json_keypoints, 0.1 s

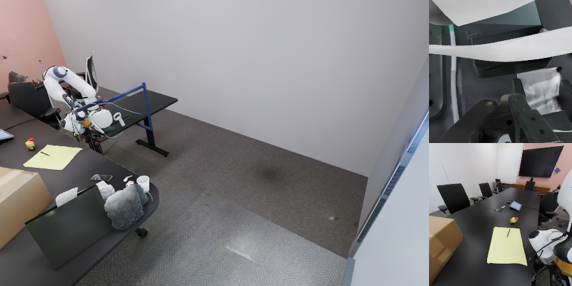R 147 259 14, -72 10 -69, 12 99 1, 37. Camera 1096 2337 1281, -67 -48 -56, -58 81 0
{"arm": {"points": [233.2, 247.4, 96.8, 143.4, 230.7, 13.9, 150.3, 287.2, 14.6]}}

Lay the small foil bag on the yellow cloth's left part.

{"arm": {"points": [236.8, 246.1, 105.5, 147.1, 229.9, 22.6, 153.9, 285.6, 23.3]}}
